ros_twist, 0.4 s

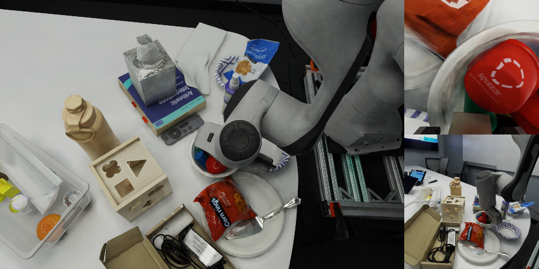R 341 119 86, -5 -33 -94, 93 -36 8, 45. Camera 410 420 777, 2 -45 -89, -100 -5 1

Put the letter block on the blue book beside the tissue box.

twist: {linear: {x: 0.000, y: 0.000, z: 0.000}, angular: {x: 0.00, y: 0.00, z: 0.00}}
gripper: {position: 0.026}
